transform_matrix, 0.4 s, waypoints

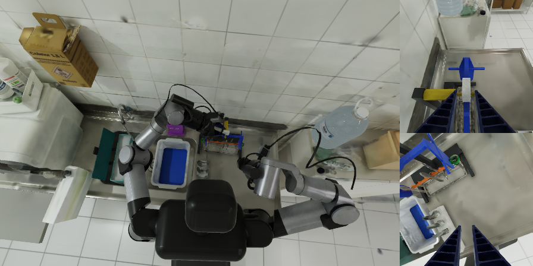R 246 -198 423, 36 1 -93, -51 -84 -20, 18. L 417 -103 434, -8 -84 -53, -100 9 0, 29. Camera 53 12 1326, 37 0 -93, 2 -100 1
right matrix: 0.781 -0.510 0.361 0.246 -0.549 -0.836 0.006 -0.198 0.299 -0.203 -0.932 0.423; gripper: 0.018
left matrix: -0.048 -0.996 -0.078 0.417 -0.531 0.092 -0.842 -0.103 0.846 0.002 -0.533 0.434; gripper: 0.029

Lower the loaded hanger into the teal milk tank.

right matrix: 0.781 -0.510 0.361 0.246 -0.549 -0.836 0.006 -0.198 0.299 -0.203 -0.932 0.422
left matrix: -0.045 -0.996 -0.079 0.416 -0.532 0.091 -0.842 -0.108 0.845 0.004 -0.534 0.430; gripper: 0.030
